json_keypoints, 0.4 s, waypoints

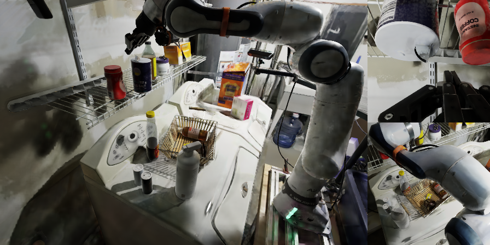R 768 85 489, 68 3 -73, -5 100 0, 0. Camera 261 662 628, 34 -78 -53, -90 -43 5
{"arm": {"points": [686.0, 80.8, 576.2, 768.5, 74.5, 488.7, 767.5, 94.8, 488.7]}}

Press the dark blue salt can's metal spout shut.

{"arm": {"points": [682.4, 76.6, 573.8, 765.5, 70.0, 486.9, 764.5, 90.3, 486.8]}}
